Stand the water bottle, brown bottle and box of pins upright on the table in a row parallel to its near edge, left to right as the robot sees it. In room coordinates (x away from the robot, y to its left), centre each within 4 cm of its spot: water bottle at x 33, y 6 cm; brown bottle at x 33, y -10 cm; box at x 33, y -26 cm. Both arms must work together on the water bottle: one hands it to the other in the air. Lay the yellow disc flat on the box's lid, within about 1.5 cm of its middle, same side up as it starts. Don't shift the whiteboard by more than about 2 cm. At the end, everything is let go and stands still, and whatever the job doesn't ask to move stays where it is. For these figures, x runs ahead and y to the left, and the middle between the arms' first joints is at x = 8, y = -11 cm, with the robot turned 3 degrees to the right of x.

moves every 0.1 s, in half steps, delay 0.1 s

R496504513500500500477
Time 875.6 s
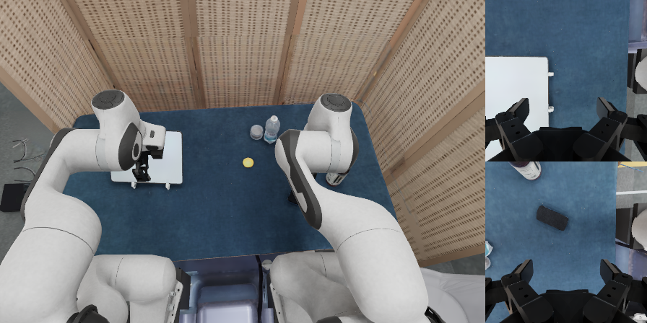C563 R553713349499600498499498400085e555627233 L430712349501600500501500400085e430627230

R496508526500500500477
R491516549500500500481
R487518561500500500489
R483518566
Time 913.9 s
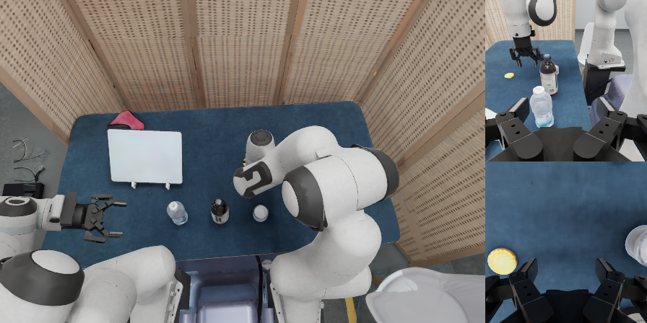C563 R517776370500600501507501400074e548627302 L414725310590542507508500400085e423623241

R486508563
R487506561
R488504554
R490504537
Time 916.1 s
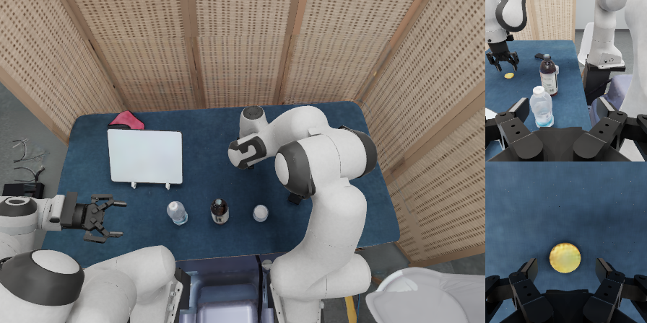C563 R512782394500600500507500400074e547637319 L414725310590542507508500400085e423623241

R499518501
R499514501
R497512503
R497514503
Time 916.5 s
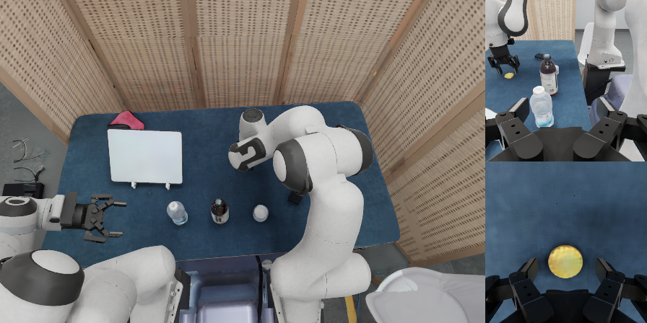C563 R512785394500600500507500400074e546639321 L414725310590542507508500400085e423623241

R499516504
R499514501
R499506501
hold
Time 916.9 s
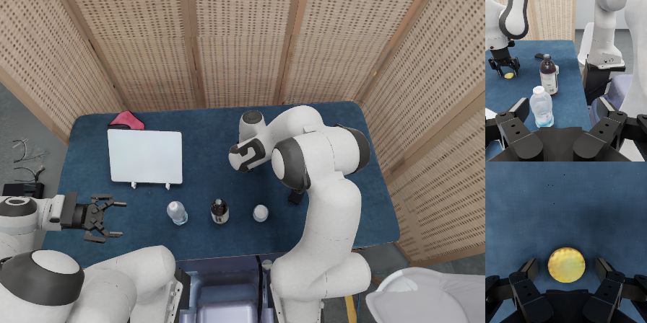C563 R512788394500600500507500400074e546641323 L414725310590542507508500400085e423623241

hold
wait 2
R500500500500500500460
R500500500500500500460
R500500500500500500460
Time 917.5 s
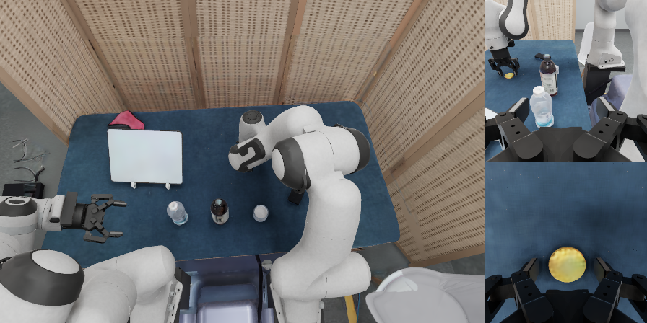C563 R512788394500600500507500400061e546641323 L414725310590542507508500400085e423623241

R500500500500500500460
R500502497500500500460
R501504496499500501460
R500504497499500501460
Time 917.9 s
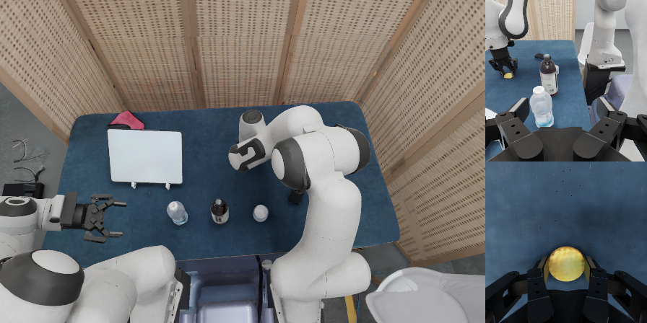C563 R512787394500600501507500400044e546641323 L414725310590542507508500400085e423623241

R500504497499500501460
R500504497
R500504497
R500490497
R501476496
R503450484
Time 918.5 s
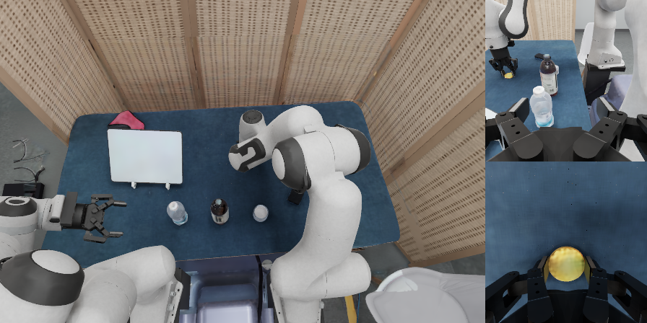C563 R512787394500600500507500400044e546640322 L414725310590542507508500400085e423623241

R505434477
R509446454
R511464443
R514484434
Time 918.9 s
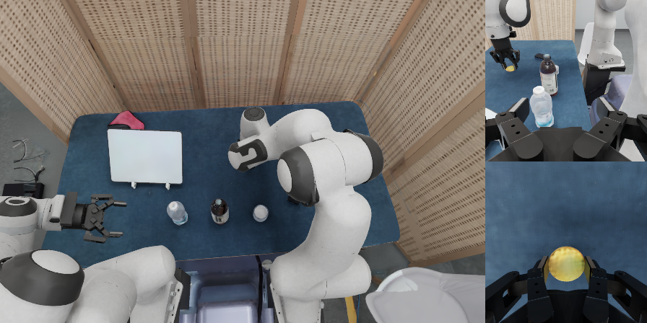C563 R513776387500600500507500400044e547632312 L414725310590542507508500400085e423623241

R512488436
R511490434
R514490434
R514490434
